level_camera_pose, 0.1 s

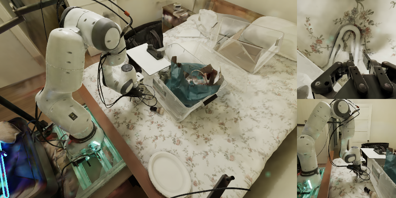R -95 891 655, 9 98 16, -99 7 8, 30. Camera 901, 0 83 56, 100 0 0
R476723414509598516401507508030

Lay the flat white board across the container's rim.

R477725414509598516401508508030
